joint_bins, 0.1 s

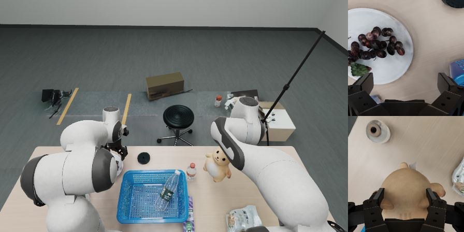R joints -2 -18 2 -134 1 116 7, 447 -244 325, -1 0 -100, -79 -61 1, 52. L joints 2 7 9 -131 6 126 -23, 455 358 153, -24 6 -97, -26 -96 0, 85. Camera -74 1 1110, 68 4 -73, 8 -100 2

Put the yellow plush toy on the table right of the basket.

128 131 128 123 128 136 128 91 125 132 126 131 126 129 124 254
